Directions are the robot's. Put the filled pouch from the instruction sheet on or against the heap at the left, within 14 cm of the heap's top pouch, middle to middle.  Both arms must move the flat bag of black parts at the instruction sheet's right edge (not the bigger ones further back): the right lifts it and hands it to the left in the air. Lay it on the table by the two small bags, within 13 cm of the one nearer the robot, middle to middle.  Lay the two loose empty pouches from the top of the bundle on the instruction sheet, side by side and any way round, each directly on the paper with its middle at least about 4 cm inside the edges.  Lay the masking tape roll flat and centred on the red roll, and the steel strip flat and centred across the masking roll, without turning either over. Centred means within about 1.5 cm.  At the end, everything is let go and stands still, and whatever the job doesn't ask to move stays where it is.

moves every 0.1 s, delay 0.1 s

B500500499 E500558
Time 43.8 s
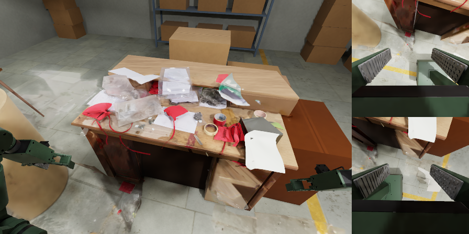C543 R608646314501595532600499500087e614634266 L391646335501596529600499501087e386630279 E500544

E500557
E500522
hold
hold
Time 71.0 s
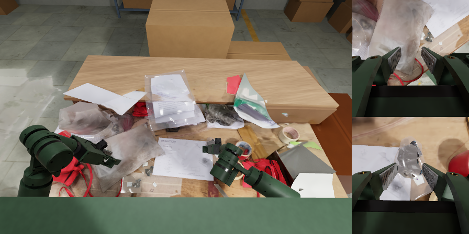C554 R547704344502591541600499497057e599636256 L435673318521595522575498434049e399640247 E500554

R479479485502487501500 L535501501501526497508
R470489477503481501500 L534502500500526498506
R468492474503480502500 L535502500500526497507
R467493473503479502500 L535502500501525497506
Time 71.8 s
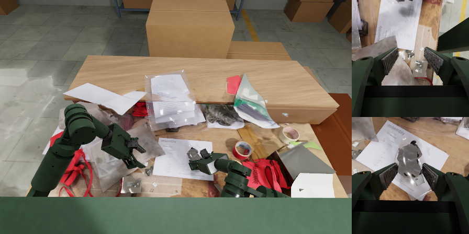C554 R522693325475587542587502549057e605637250 L466675318539592497504496400061e400634266 E500554

R468493474503479501500 L535501500501526497507
R469493474503480501500 L534501500501526497506
R472494478503483502500 L534501501501525497508
R477495482502486501500e510493523 L535501501500525497506
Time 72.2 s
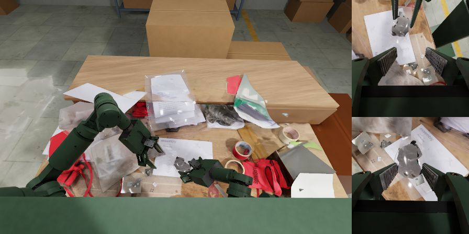C554 R506690312459584535566501575057e608636252 L484676318539590481460498409068e407626280 E500554

R488497491501492500500e510492527 L529501501500521498506
R499498501 L522500501501516499500
L511500500500508499500
L502499501
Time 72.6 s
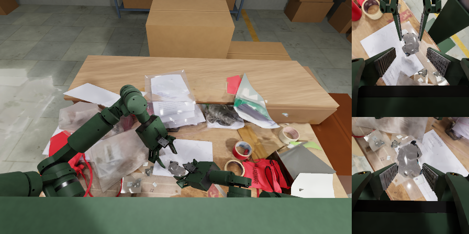C554 R503690310457584533561500580057e610635258 L493676318535589472439499420071e414619288 E500554

hold
hold
hold
L504510497500501499500
L507521494499502499500
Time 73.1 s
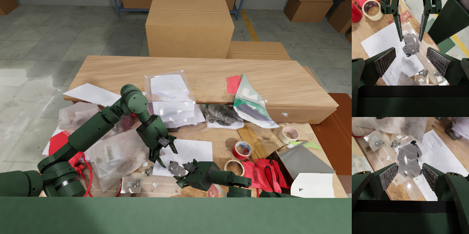C554 R503689310457584533561500580057e610635258 L494678317536589472439500421071e414618288 E500554

L506522493498502499500
L506519494499502499500
L505516494
L505513495
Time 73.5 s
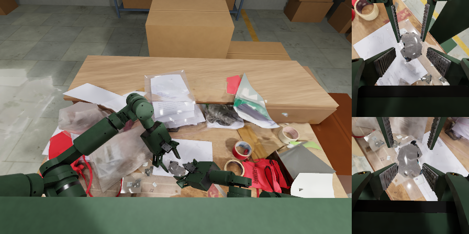C554 R503689310457584533561500580057e610635258 L496686315536588470437499423071e415619287 E500554

L503508497500500500495
L501503499500500500495
L500501500500500500495
L500500500500500500491
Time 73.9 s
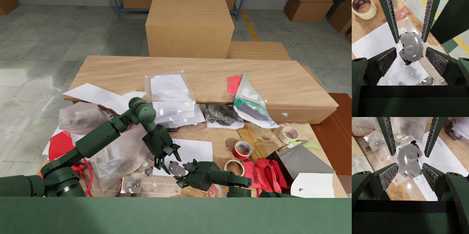C554 R503689310457584533561500580057e610635258 L498688314536588470437499423067e416620286 E500554

L500500500500500500491
L499500499500500500491
L499500499499500500491
L500501500499500500491
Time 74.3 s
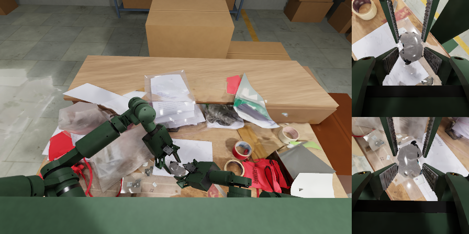C554 R503690310457584533561500580057e610635258 L498688314537588470437500423057e416620286 E500554

L500500500500500500491
L500500500500500500491
L500500500500500500495
L500500500500500500495
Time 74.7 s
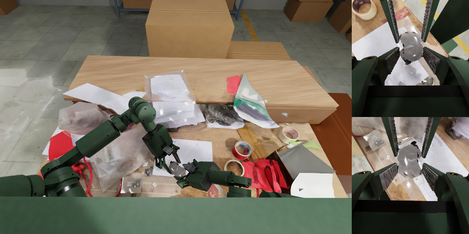C554 R503690310457584533561500580057e610635258 L498688314537588469436499423055e416620286 E500554

R500500500500500500519 L500500499500500500495
R501500500500500500519 L500500499500500500505
R501499500500500500514
Re506495512
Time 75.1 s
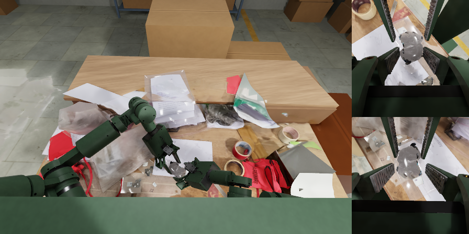C554 R503689310457584533561500580072e611634258 L498688314536588469436499423055e416620286 E500554

R507488494e511494513
R514475491
R526472490497505501500 L495502496500493499500
R538471490495510502500 L489504492500487498500
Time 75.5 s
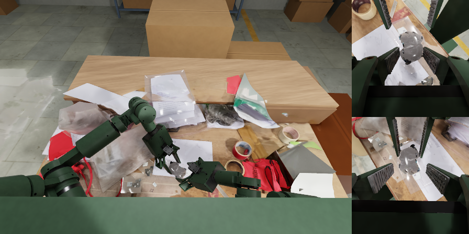C554 R508682307457584533562501579073e615633259 L497688314537588470438500421055e415622284 E500554

R548482494493515503500 L483508486499482498500
R554493499491519503500 L480509483499477497500
R555496500490520502500 L480509482499476497500
R555496501490521503500 L479510481499476497500
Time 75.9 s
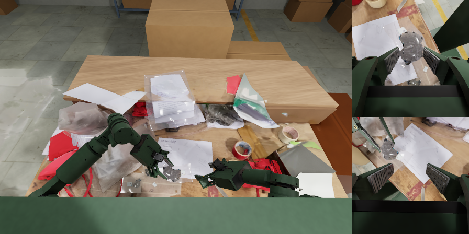C554 R530675306462586533579511560073e625632252 L490691309548586483465501406055e404634266 E500554

R555496500490521503500 L479510481499476496500
R555496500490520503500 L479509480499476497500
R554496501490520503500 L478510479498477497500
R554496501490521503500e517493480 L478511479498477496500
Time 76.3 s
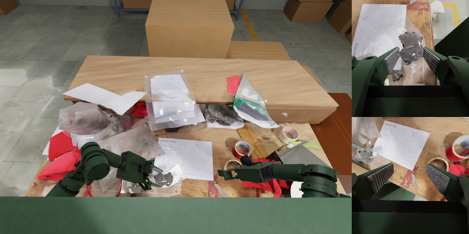C554 R554674307468590531593522530073e636629242 L481694302555583502502501400055e396641238 E500554

R553495501490521503500e514494480 L472519475499484498500
R554495501490521503500 L467527469499491499500
R553494502491520503500 L474524477499496500500
R554495502490520503500 L483519483
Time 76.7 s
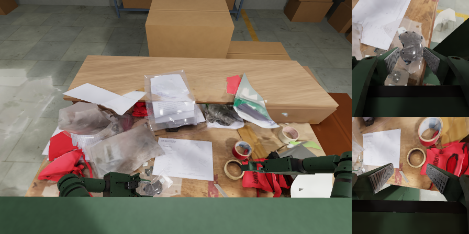C554 R578672308473593526596529495073e644626234 L469703292557581514523500403055e388638213 E500554

R553499502492514504500 L491515492
R554502502494508504500e516488483 L497515497
R545512499497493504495e515487482 L500508500500500500516
R535519499501480506495 L500502500500500500516
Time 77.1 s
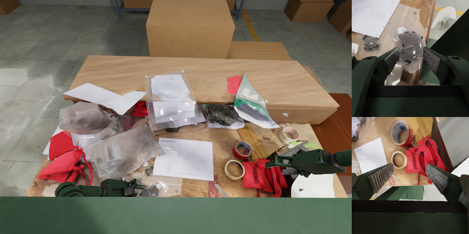C554 R602673308471594519592532479073e651621228 L466709289556582513524499403056e385637209 E500554

R527517497501481505491 L500501500500500500513
R519513498501485504491
R508506500501493502491
R501500501500499500491e506494501
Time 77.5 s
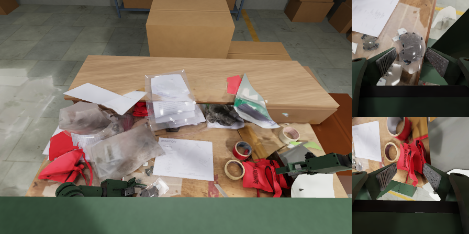C554 R612680307461591512592539503060e656616224 L466710289556582513524499403068e385637209 E500554

R498498501500500500491e506494502
R499498501500500500491
R498499501500500500491
R498499501500500500492
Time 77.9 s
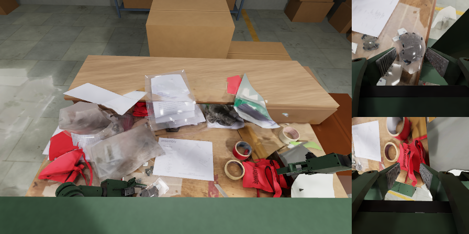C554 R613680307461591512592539504045e658615224 L466710289556582513524499403068e385637209 E500554

R499499501500500500494
hold
hold
hold
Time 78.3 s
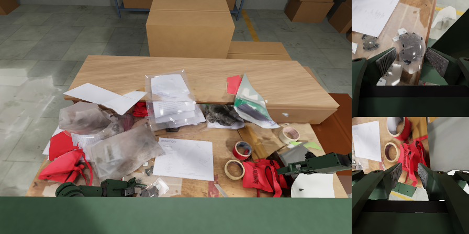C554 R612680307461591512592539504038e657615224 L466710289556582513524499403068e385637209 E500554

R495510501 L493490499
R490520503 L486480498
R489521502 L480475507499496504500
R491519502e503496499 L476472517497493508500
R492518502e507492499 L476468526497492510500
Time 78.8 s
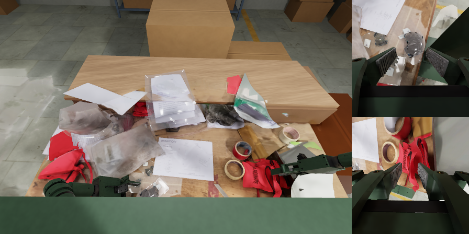C554 R608687309461591513592539504038e655617224 L459701291552584514527499404068e384637211 E500554

R494518500 L474466531497491511500
R496510500500500500495 L474465532497490511500
R499503500501500500495 L475465533497490511500
R500501500501500500493e512488500 L481472527498492508500
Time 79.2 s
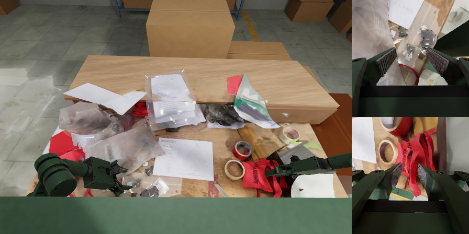C554 R606693309461591513592539504034e656616225 L447687302534593514541499409068e392641228 E500554

R500501499500500500493e514485503 L485478522499494506500
R503500499499500499495 L491488512499497504500
R500500500500500500493 L498496505
R499500500500500500493
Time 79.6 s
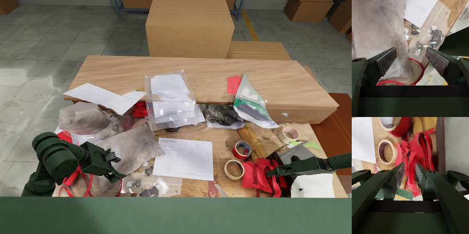C554 R606693309461591513592539504024e659613225 L441680310526596514547500412068e397641242 E500554

R500500499499500500495
R500500501500500500493
R500500500500500500493
R500500500500500500495
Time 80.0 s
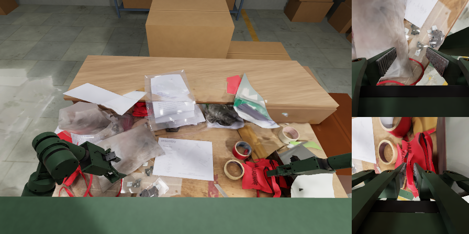C554 R606693309461591513592539504017e659613225 L441680310526596514547500412068e397641242 E500554

R500500500500500500494
R500500500500500500506
R499492500
R497484500
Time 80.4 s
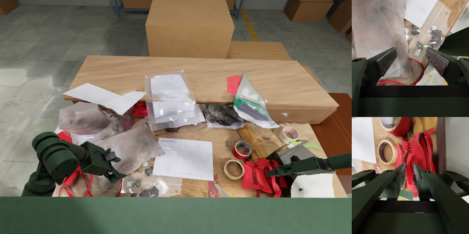C554 R606692309461591513592539504016e660612225 L441680310526596514547500412068e397641242 E500554

R497479501
R496476501e511487505
R496478501e511487505
R499481501
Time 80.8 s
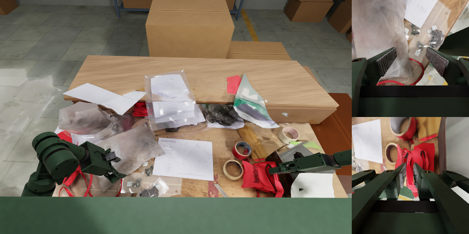C554 R604683309461591513592539504016e663609227 L441680310526596514548500412068e397641242 E500554

R499490501
R500497501
hold
hold
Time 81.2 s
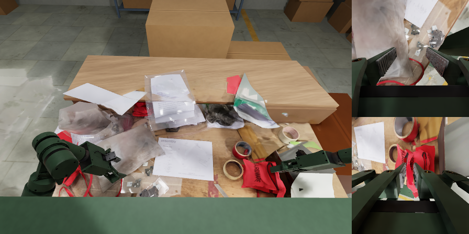C554 R604679309461591513592539504016e663609228 L441680310526596514548500412068e397641242 E500554

R486500502500503502500
R472499504500505504500
R458499506500507505500
R448498508500508506500
R445498508500508507500
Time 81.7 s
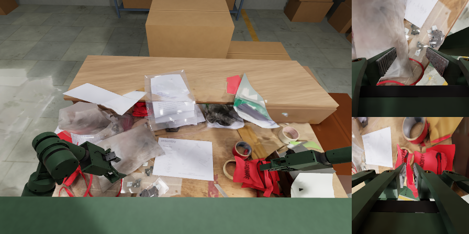C554 R587679312456588517589545494016e657615230 L441680310526596514548500412068e397641242 E500554

R445498509499509507500
R444500508499509507500
R444501508500508507500e462528502
R446505507500508507500e459527497
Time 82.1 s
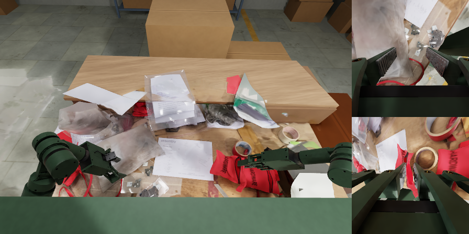C554 R567679315451584522583553482016e647624233 L441680310526596514548500412068e397641242 E500554

R446508507500509507500
R446512506500508507500
R446515506501508507500
R448518507501508507500
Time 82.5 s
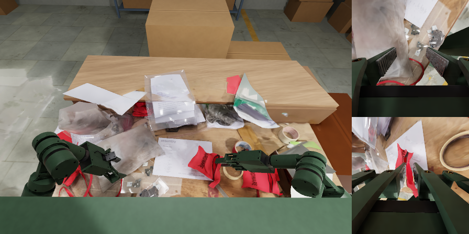C554 R541684320446578531573562471016e627634231 L441680310526596514548500412068e397641242 E500554

R448519506500508508500
R452519505500507507500
R455519504500507506500
R471518503500505504500e470503488
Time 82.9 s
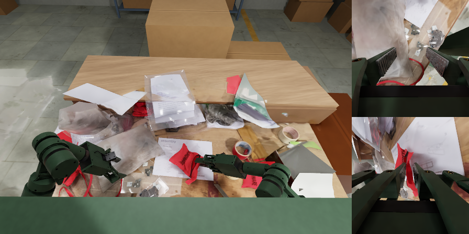C554 R522691322442572537563569465016e614638226 L441680310526596514548500412068e397641242 E500554

R483518500e482501492
R492519500
R498520499
R500512499500500501525
